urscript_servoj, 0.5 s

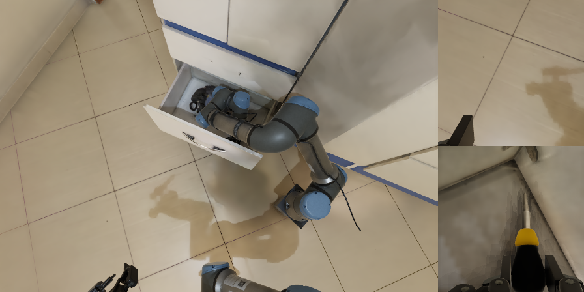R joints -86 -136 -81 -251 -113 4, 451 -305 88, -31 37 -87, 15 93 34, 29. L joints -46 -53 -109 -84 70 40, 374 357 502, 51 2 -86, -1 -100 -3, 88. Camera 293 -14 1269, 18 -19 -97, -71 -70 0
servoj([-1.5073, -2.3777, -1.4119, -4.3863, -1.9758, 0.0770]) # right
rq_move(172) # right
servoj([-0.7986, -0.9169, -1.9110, -1.4688, 1.2178, 0.7008]) # left
rq_move(0) # left

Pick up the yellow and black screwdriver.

servoj([-1.5264, -2.3053, -1.4568, -4.2459, -1.9727, 0.4680]) # right
rq_move(254) # right
